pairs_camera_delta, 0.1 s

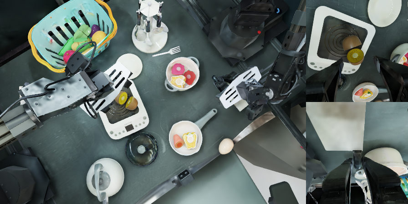R 224 -72 675, -32 -20 93, -76 64 -12, 13. L -106 -24 595, 9 1 100, 66 -75 -5, 53. Camera 716, 1 -17 -99

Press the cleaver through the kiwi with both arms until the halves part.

R: position x=+0 y=+3 z=+34 rotation rx=+0.4 ry=+4.5 rz=-1.6 grip=-13 | L: position x=+0 y=-3 z=+5 rotation rx=-10.9 ry=+2.2 rz=-16.4 grip=+7
